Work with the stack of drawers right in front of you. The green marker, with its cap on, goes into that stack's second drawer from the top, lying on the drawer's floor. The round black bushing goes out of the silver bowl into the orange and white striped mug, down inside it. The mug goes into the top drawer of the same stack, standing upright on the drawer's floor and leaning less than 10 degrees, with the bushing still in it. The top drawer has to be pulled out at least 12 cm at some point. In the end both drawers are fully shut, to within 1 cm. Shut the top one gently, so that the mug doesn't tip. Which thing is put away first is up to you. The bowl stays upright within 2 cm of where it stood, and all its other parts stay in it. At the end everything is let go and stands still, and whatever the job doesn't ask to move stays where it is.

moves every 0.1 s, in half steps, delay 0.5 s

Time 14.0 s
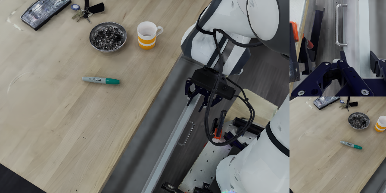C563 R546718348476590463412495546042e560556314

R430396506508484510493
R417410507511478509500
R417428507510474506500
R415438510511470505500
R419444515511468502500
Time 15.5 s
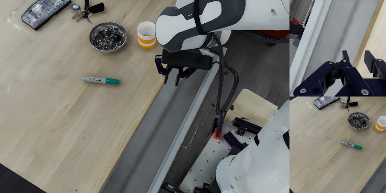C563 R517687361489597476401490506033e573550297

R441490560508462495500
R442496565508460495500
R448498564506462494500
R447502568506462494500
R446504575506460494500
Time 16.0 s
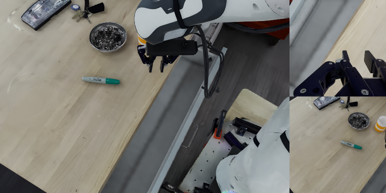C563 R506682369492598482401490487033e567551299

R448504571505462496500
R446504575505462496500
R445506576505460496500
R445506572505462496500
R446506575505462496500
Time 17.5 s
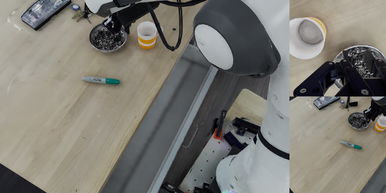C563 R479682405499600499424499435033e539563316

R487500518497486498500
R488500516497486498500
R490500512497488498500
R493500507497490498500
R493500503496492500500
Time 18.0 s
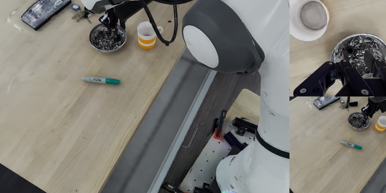C563 R475682410500600502429501430033e536566319

R496500500496494500500
R497498498496494500500
R499498497496494500500
R499498497496494500500
hold
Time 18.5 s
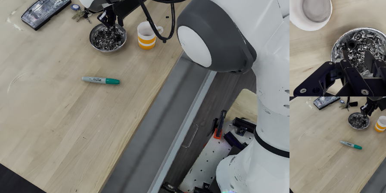C563 R474682413500600503431502427033e535568320

hold
hold
hold
hold
hold
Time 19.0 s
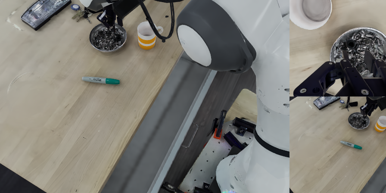C563 R473682413500600501433501426033e535568321

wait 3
R500512500
R500524500
R502540501
R502550501
R498552503
R498540503
R496534502
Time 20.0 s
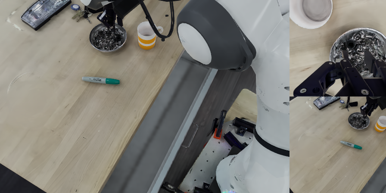C563 R474683412501600500433501425033e535569322

R496526502
R494522501501502506500
R496518500501502506500
R496520500501502506500
R494520501503502507500
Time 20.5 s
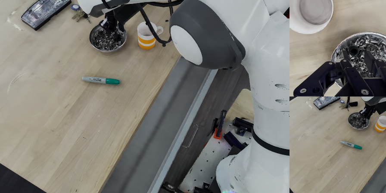C563 R474691413503600500434502425033e533571324

R493522500503502507500
R494520498500502507500
R495516497500502507500
R494510498500502507500
R494506498502502508500
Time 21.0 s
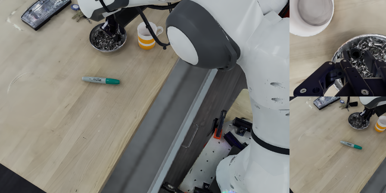C563 R474694413503600500434502425033e531573325

R494504498502502508500
R494504498500502507500
R495504497500502507500
R496502495500502507500
R498502496
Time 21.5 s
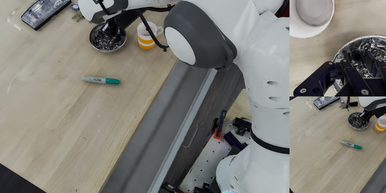C563 R475696413504600500434502425033e531574325

R500500496
R500496496
R500494496
R500494496
R500494496
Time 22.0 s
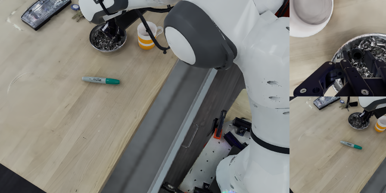C563 R474697413501600501433501425033e531574325

R501494498
R501496498
hold
hold
hold
hold
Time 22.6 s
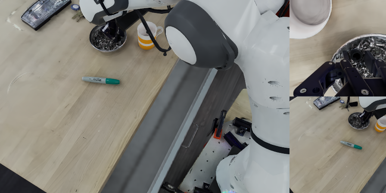C563 R474697413500600500433500426033e531573325

hold
R500500500501500498467
R500502500501500498467
R500502500501500498469
R500502500501500498479
R501482503501500498481
R501460503501500498481
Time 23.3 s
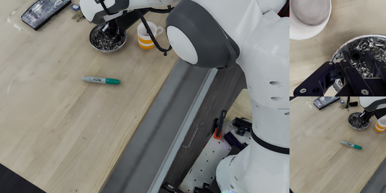C563 R474696413500600500433500426026e532573325

R509430501501498498481
R517404499499494497490
R540390500498488496490
R561384501499480494490
R584402501500474496490
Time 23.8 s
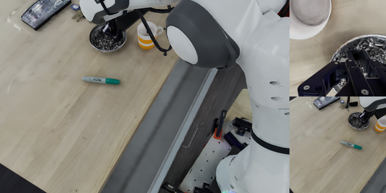C563 R473695413499600501433500426019e533571324

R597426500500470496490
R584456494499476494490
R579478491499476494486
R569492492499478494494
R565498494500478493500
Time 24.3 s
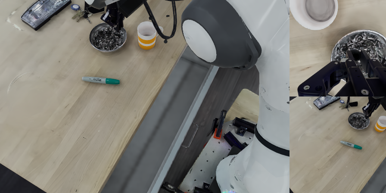C563 R477678413498600501439499421019e539566321

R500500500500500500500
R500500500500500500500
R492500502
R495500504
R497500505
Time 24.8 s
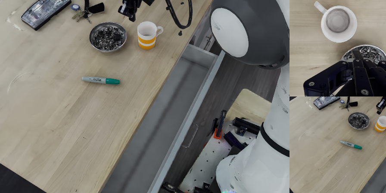C563 R490673413498600500451499413000e546561317

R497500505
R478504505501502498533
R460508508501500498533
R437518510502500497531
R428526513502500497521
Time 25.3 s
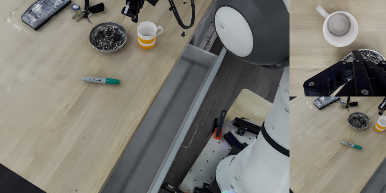C563 R490673412498600499452499412000e547560317

R428532516503500495512
R445530520
R457530520
R467528522
R471526520501502498500
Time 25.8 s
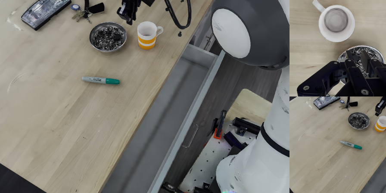C563 R483674411498600500453499412032e544562318

R474522519
R473522516
R474520514
R474520512500502500500
R474520512
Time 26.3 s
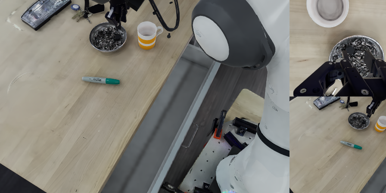C563 R477678412500600501454500411033e539565320

R478516512
R481512512
R485510512
R486506510
R487506509
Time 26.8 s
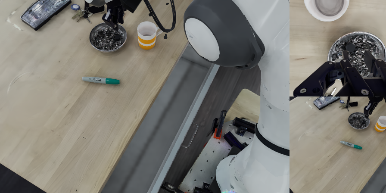C563 R474680413500600501455501411033e538567322

R490506508
R491506506
R494506506
R496504502
hold
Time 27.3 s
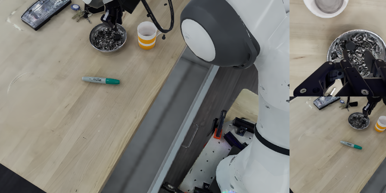C563 R473681414500600501455501411033e536568323

hold
hold
hold
hold
hold
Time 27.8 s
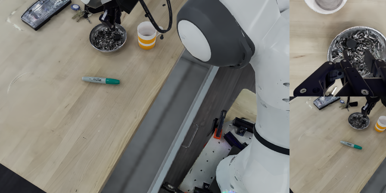C563 R472682414500600501454501411033e535569323

hold
hold
hold
hold
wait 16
R500512500
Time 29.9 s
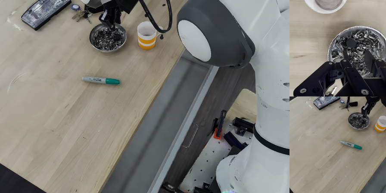C563 R472682414500600501454501411033e535569323

R500524500
R500542500
R499554502
R496558507
R494548513
R493544515
R492538516
R490536515
R490532515
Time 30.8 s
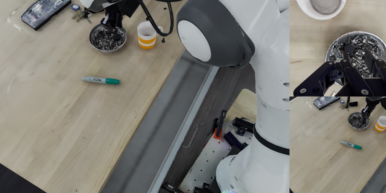C563 R474688412501600499453500412033e535570324

R492532516
R492532516
R492532516
R492530516
R491524518
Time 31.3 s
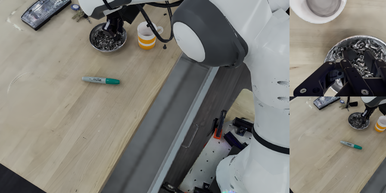C563 R474692412501600499453500412033e534571325

R491520518
R491516518
R491514518
R491514518
R493512515
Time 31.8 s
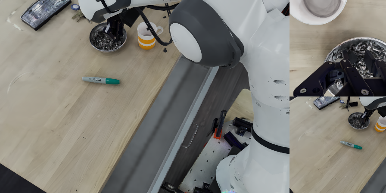C563 R474695412501600499453500412033e533572325

R495510511
R495504508
R494500506
R495498504
hold
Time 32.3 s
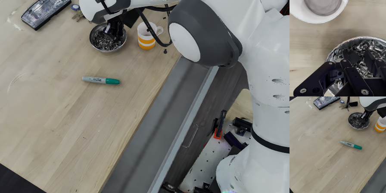C563 R473696413500600500453500412033e532573326

hold
hold
R502498497
R502498497
R502498497
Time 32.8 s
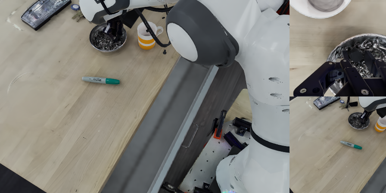C563 R472697414500600501454501411033e532574327

R502498497
R502498497
R502498497
R502498497
R502498497
R502498497
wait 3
R501498498500500500467
R501498498500500500467
R501498498500500500469
R501500498501500498479
R501500498501500498480
R501500498501500498480
R501500498501500498480
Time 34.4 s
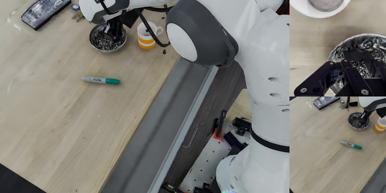C563 R472697414500600501454501411021e532574327

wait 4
R503500502
R503500502
R503500502
R503500502
R503500502
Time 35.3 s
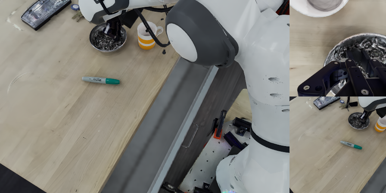C563 R472697414500600501454501411020e532574327

R503500502
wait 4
R500490500
R500480500
R503454499
R506432499
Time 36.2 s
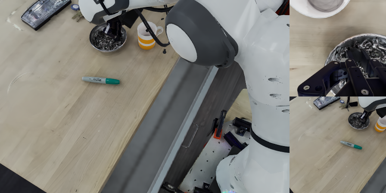C563 R473697414501600501454501411020e532573326

R517406499499498502490
R530390498499496502490
R556392498499494502490
R575402493499490502490
R589432490499488502490
R587458489498486503490
R579478488498486503490
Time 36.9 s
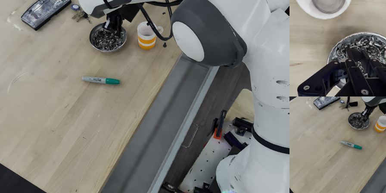C563 R474686414501600501454502411020e536570324

R554490489498488503490
R540498492501490503490
R532502494501490503490
R529504499501490503490
R527502503502490504490
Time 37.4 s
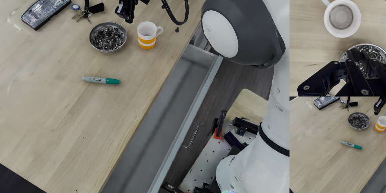C563 R489673414501600501456501410020e544562318

R522502507504492505490
R519500507504492505490
R517500506504492505490
R519500507504492505490
R516500508504492505490
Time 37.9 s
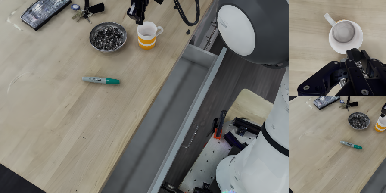C563 R496673412502600499459500409020e548560317

R511498509504492505490
R504496509504492505490
R499496509504494505490
R498496511504494505490
R498498511504494505490
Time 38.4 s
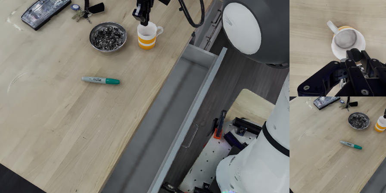C563 R500674412502600499460500409020e550559316

R497498508504496505490
R498498503
R496498500
R495500497
R494500498
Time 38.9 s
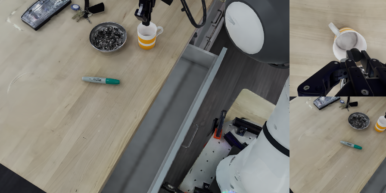C563 R501674413501600500462501408020e551559316

R496500500
hold
hold
hold
R497512501
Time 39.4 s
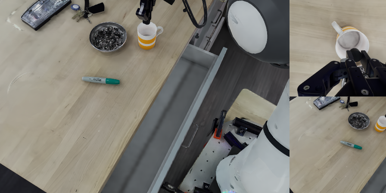C563 R501674413500600501463501407020e551558316

R499522502
R502542501
R502558504
R501574506
R498580506
R497584508
R496582507
R496560507
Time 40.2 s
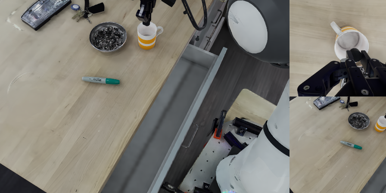C563 R501676413499600501462501407020e551559316

R497538508
R497518508
R497508508
R496506507500498500514
R496506507498498499508
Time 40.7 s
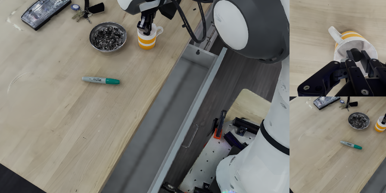C563 R501690412500600501462501408020e547562320

R496472507498498499508
R496438507
R498408503
R504384498
R511408493
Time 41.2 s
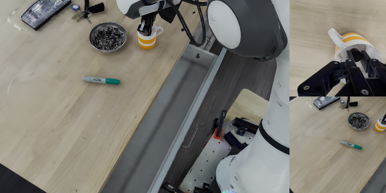C563 R501691413499600501462501407027e547562321

R517440492
R521472492500502493500
R523494493499502490500
R523500493499502490500
R518500495500502493500
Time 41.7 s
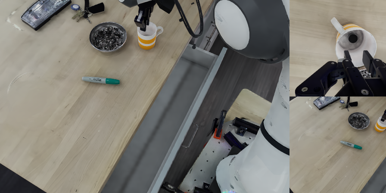C563 R498679414497600501463500407028e548561319

R508498495
R503498495
R499498494
R498496496
R499496497
